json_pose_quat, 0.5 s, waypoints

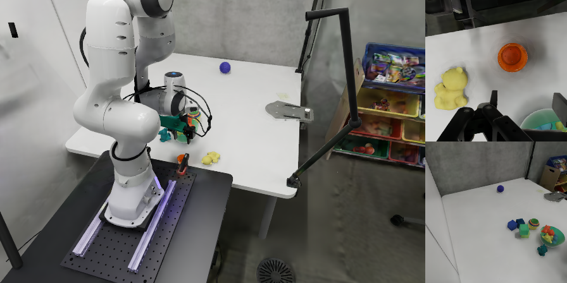R 333 -41 120, 0 -1 -100, 21 98 -1, 69. Camera -481 -406 940, 70 19 -69, 25 -97 -1
{"arm": {"position": [0.333, -0.041, 0.120], "rotation": [0.001, -0.104, -0.995, 0.004], "gripper": 0.069}}

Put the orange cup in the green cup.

{"arm": {"position": [0.302, -0.044, 0.076], "rotation": [0.000, -0.090, -0.996, -0.001]}}
